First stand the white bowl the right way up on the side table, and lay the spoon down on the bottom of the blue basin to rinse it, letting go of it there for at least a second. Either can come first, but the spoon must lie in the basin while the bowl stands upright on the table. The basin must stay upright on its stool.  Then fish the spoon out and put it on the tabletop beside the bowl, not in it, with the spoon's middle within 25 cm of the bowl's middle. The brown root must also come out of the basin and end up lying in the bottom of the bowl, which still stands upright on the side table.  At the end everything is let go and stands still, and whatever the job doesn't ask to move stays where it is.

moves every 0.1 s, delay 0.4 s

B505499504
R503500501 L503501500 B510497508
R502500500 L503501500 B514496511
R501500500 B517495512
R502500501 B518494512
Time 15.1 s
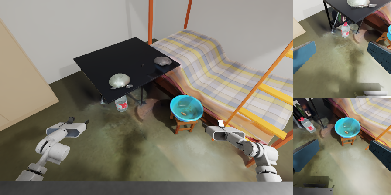C549 R600697365499568574600504498094e602642238 L392692372500565576600502498094e387642242 E500548

R502500501 B518494513
B518493513
B518493513
B518493513
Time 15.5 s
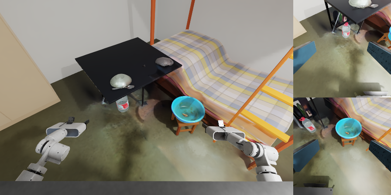C549 R603696367497568573600504500094e608641239 L396691370498565576600502500094e393641240 E500548

B518494513
B518494513
B518494513
B518493513
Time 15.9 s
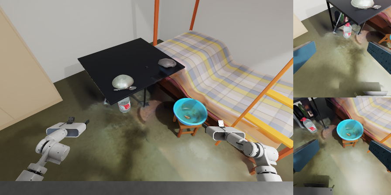C548 R602693369498568573600504499094e606638241 L395688374499565576600502500094e391638244 E500548

B518493514
B518493513
B518494513
B518494513
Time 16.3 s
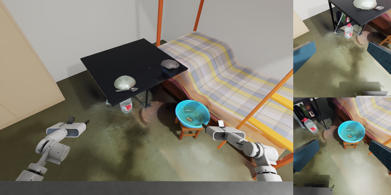C548 R601694368498568573600504499094e604639240 L394689373499565576600502499094e390638243 E500548

B518494513
B518493514
B518493514
B518493514
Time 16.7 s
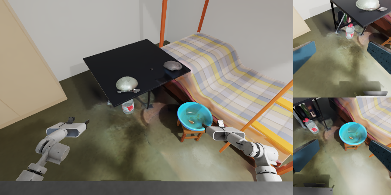C549 R601698365498568573600504500094e605643237 L394693369499565576600502500094e391643238 E500548

B518494513
B518494513
B518494513
B517493513
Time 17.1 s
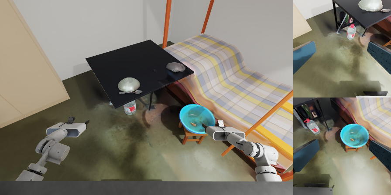C549 R602698368498568573600504500094e606643240 L395693371499565576600502500094e392643241 E500548

B517493513
B517493514
B518494513
B518494513
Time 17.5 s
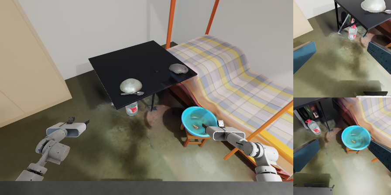C549 R600694365497568573600504501094e606639237 L392689365497565576600502502094e391639235 E500548

B518494513
B518493514
B518493514
B518493514
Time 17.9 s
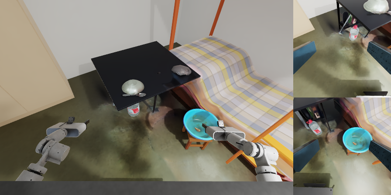C548 R606697370498568573600504499094e610642242 L399692374499565576600502500094e396641244 E500548

B518493513
B518494513
B518494513
B518494513
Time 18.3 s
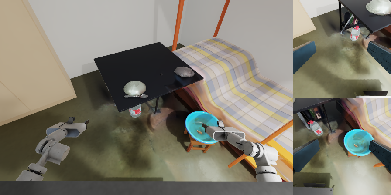C549 R602695368496568573600504501094e608640240 L395690368497565576600502502094e394640238 E500548

B518493514
B517493513
B517493513
B517493513
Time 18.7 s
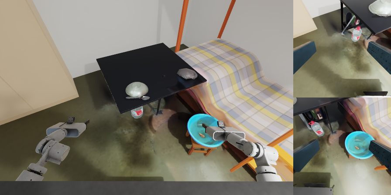C548 R603696365498568573600504499094e607640237 L396690369499565576600502500094e393640239 E500548

B518493513
B518494514
B518494514
B518494514
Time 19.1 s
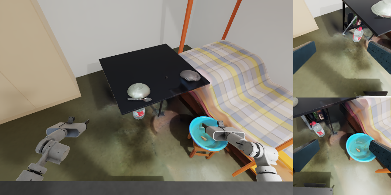C548 R607696369497568573600504500094e611641241 L399691371498565576600502501094e397641241 E500548

B518494513
B518493513
B518493513
B517493513
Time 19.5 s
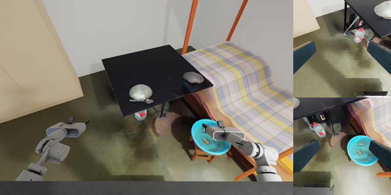C548 R601696368497568573600504500094e606640240 L394690371498565576600502500094e391640241 E500548

B517493513
B517494513
B517494514
B518494513
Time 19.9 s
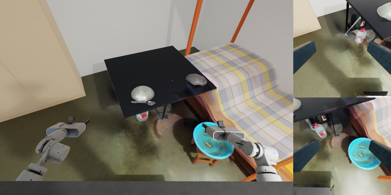C549 R602696366497568573600504500094e606641238 L394690369498565576600502500094e392640239 E500548

B518494513
B518494513
B518494513
B518494514
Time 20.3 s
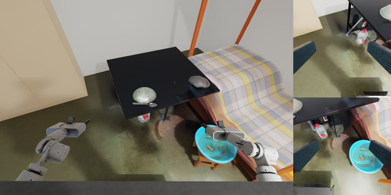C549 R601696363498568573600504499094e605641235 L394691367499565576600502500094e390641237 E500548

B518494513
B518495513
B518495513
B518495513
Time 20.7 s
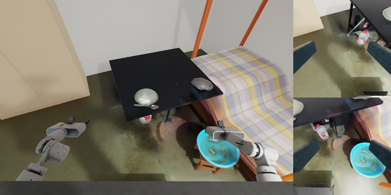C549 R603698368497568573600504500094e608643240 L396693370498565576600502501094e394643240 E500548

B518496514
B518496514
B519496513
B519496513
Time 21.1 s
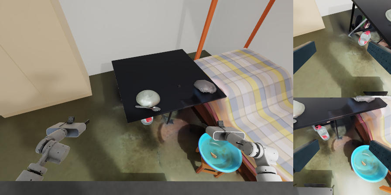C548 R603693368497568573600504500094e608637240 L396687370498565576600502501094e394637240 E500548

B519495513
B519495513
B518496514
B518496513
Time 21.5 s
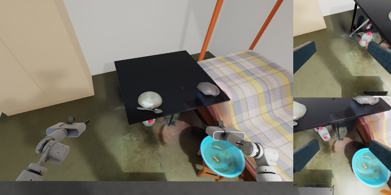C548 R602697373498568573600504499094e605642245 L394692377499565576600502500094e391642246 E500548

B518496513
B518496513
B519496513
B519496514
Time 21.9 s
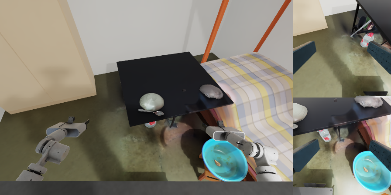C548 R603697367498568573600504499094e606642239 L395691372499565576600502500094e392641242 E500548

B519495514
B519495513
B518495513
B518496513
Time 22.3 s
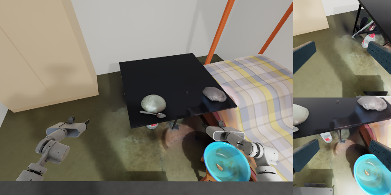C548 R602696366498568573600504499094e606641238 L395691370499565576600502500094e392641240 E500548

B518496513
B519496514
B519496513
B519496513
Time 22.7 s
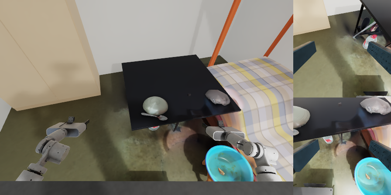C548 R601696367497568573600504500094e606640240 L394690369498565576600502501094e392640239 E500548

B519495513
B518495513
B518495514
B518496514
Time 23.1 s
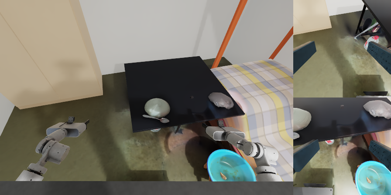C549 R605691364499568573600504497094e606635236 L398685373500565576600502498094e392635242 E500548

B519496514
B519496513
B519496513
B519495513
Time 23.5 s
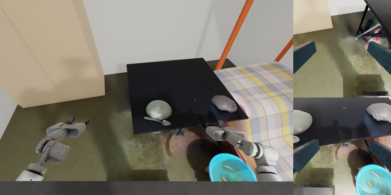C549 R605695365497568573600504500094e609640237 L398690368498565576600502501094e395640238 E500548

B518495513
B518495514
B518496514
B519496513
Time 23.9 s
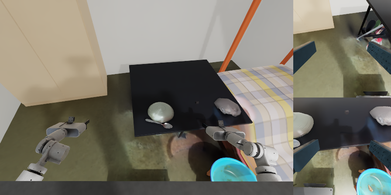C549 R600697365498568573600504500094e605642237 L393692368499565576600502500094e390642238 E500548

B514497509
B509498506
B505499503
hold
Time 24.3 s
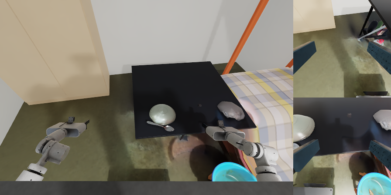C548 R603696367497568573600504500094e608641239 L395691369498565576600502501094e393641239 E500548

hold
hold
hold
R495500503 L499502501501500500500
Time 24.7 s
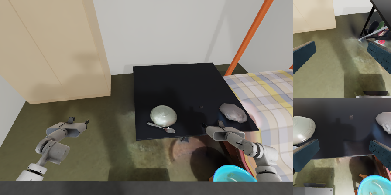C548 R600695368497568573600504500094e604639240 L393689370498565576600502501094e391639240 E500548

R490500506500499500500 L500504502503500500500
R488500507 L500505502503500500500
R489501508499499500500 L500505502503500500500
R489501508499498500500 L499505503503500500500
R489500508 L500505503503500500500
R488500507500499499500 L500505503503500500500
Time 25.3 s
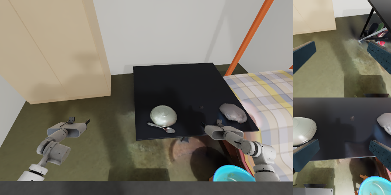C548 R597694370497568574600504501094e603639242 L393690371499562578600502500094e392639239 E500548

R488500507 L500505502503500500500
R488500507500498500500 L500505502503500500500
R489500507 L500505503503500500500
R489501507499499500500 L500505503503500500500
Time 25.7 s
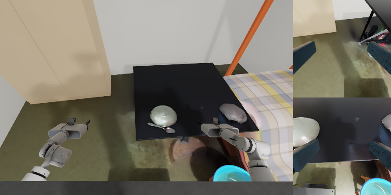C548 R592694373496568573600503503094e600639246 L393692373499558581600502500094e394639238 E500548

R488500508 L500505503504500500500
R489500508500498500500 L500505503504500500500
R489501507 L500505503503500500500
R489500508499499500500 L500505503503500500500
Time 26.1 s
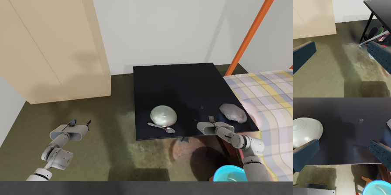C548 R587695376494569572600503505094e597639249 L393695373498555584600502501094e397640238 E500548

R488500508499499500500 L500505503503500500500
R488500508500498499500 L500505503503500500500
R488501507 L500505503503500500500
R488501507499499500500 L500505503504500500500
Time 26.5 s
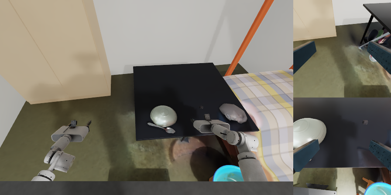C548 R582695379493569572600503507094e594638253 L392697374498550587600502501094e401639238 E500548

R489501507 L500505503504500499500
R489500508500498500500 L500505503503500499500
R488501508 L500505504503500500500
R489501507500499500500 L500505504503500500500
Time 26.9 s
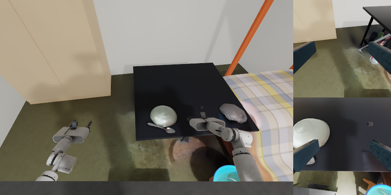C548 R577695382492570571600502509094e591637256 L392700376498546589600502501094e404639240 E500548

R488500507499498500500 L500505504504500500500
R489501508 L500505504504500500500
R489501508500499499500 L500504504503500500500
R488501507500498499500 L500505504503500500500
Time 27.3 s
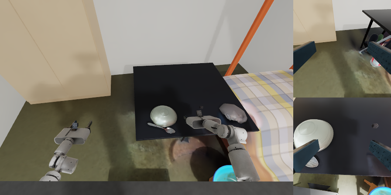C548 R572696385490570570599502511094e589636260 L392702377499541591600501501094e408638243 E500548

R488501507 L500505504504500499500
R489501508499498500500 L500505504504500499500
R489501508 L499505504503500500500
R489501508500499500500 L499505504503500500500
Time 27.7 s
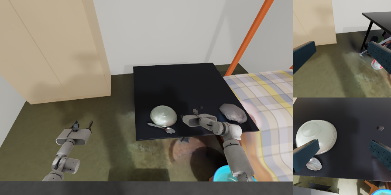C548 R567697388489571569599502514094e586634264 L392705378499537593600502501094e410637248 E500548

R488502507500498500500 L500506503504500500500
R488501507 L499505504504499500500
R489501507499498500500 L499505505503499500500
R489502507 L500505505503500499500
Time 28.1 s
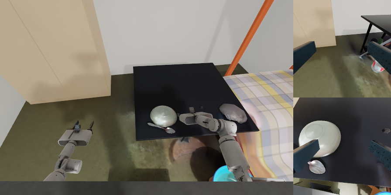C548 R563697391488572568599502516094e584632269 L393707380499532595600501500094e410636254 E500548

R489502508500498499500 L499505505504500499500
R488501508 L498505505504500500500
R488501508499498500500 L496503507504500500500
R488504507 L499508504504500500500
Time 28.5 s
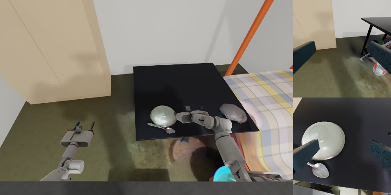C548 R558698394486573567598502518094e582631273 L393710381499527596600501501094e406635263 E500548

R489504507500498500500 L500509503504500500500
R489504507 L500509504503500500500
R489504508499498500500 L500509504503500500500
R488504507 L500509504504500500500
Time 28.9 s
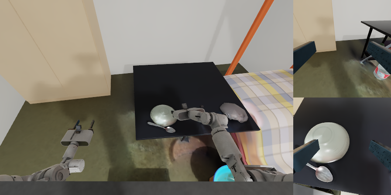C549 R559699395485573566598501521094e585632275 L398712382499521598600501501094e408636269 E500548

R489504507500498499500 L500509504504500500500
R489505507499498499500e501512512 L500509504503500500500
R489504508499498500500e502511513 L500509504503500500500
R490503509 L500510503503500500500
